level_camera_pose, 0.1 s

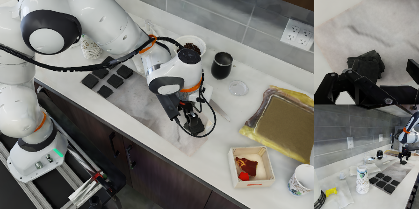R 108 991 616, 3 100 -2, -40 3 91, 77. Camera 1043, 0 82 57, 100 0 0
R527748404503600498460503591077

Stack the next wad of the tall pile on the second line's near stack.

R533749402500600500462500592076
